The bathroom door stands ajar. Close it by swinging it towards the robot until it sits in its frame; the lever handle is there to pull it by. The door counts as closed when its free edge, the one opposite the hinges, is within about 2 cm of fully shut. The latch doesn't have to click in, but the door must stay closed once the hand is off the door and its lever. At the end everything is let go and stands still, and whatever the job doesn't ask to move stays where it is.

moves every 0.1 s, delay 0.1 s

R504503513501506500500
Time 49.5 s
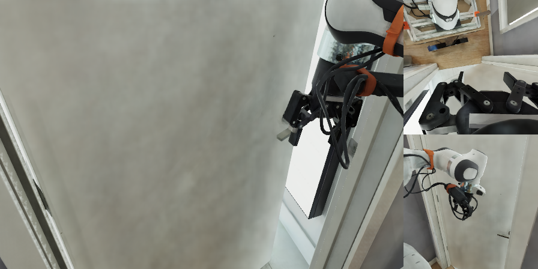C542 R558633392481594472407474474088e615574302

R507506527502511499500
R513512548504520499492
R517516564505527499492
R520520573505530498489
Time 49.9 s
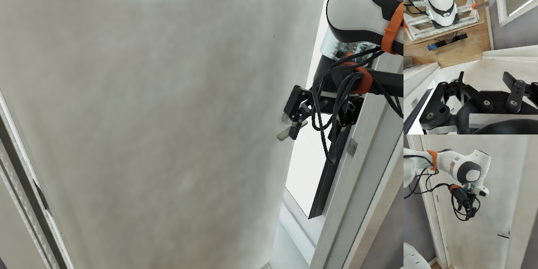C542 R560636402477595479404474488080e613572304

R521522575505532497495
R520523576505532497492
R519523576505532497500
R517524575505533498491
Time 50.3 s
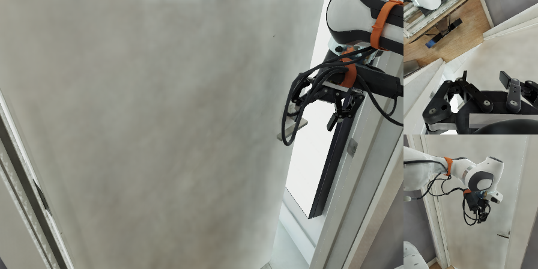C542 R565643421474596491404475514073e608570310

R516526575505533498495
R514531573504533498491
R512535572504533499495
R508542567505533499491
